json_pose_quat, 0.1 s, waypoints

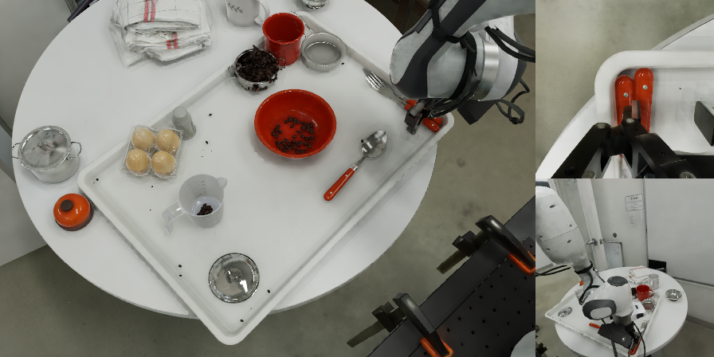R 437 -261 30, 0 0 -100, -6 100 0, 50. Camera 223 331 828, 35 -29 -89, -64 -77 0
{"arm": {"position": [0.437, -0.261, 0.030], "rotation": [0.001, 0.031, -1.000, -0.001], "gripper": 0.050}}

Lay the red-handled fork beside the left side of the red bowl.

{"arm": {"position": [0.443, -0.266, 0.010], "rotation": [-0.001, 0.030, -1.000, 0.001]}}
